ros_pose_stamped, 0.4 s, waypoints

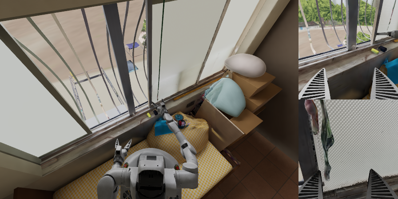R 829 -54 522, 91 34 -23, 35 -94 1, 117. L 336 258 536, 92 1 -38, 1 -100 1, 119. Camera -104 -6 1675, 64 3 -77, 4 -100 -1
right_pose: {position: {x: 0.8295, y: -0.0544, z: 0.5223}, orientation: {x: -0.770, y: -0.143, z: -0.613, w: 0.107}}
right_gripper: {position: 0.1172}
left_pose: {position: {x: 0.3363, y: 0.2579, z: 0.5364}, orientation: {x: 0.832, y: 0.009, z: 0.555, w: 0.001}}
left_gripper: {position: 0.1192}

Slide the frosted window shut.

right_pose: {position: {x: 0.8026, y: -0.0065, z: 0.5181}, orientation: {x: -0.757, y: -0.161, z: -0.619, w: 0.131}}
right_gripper: {position: 0.1200}
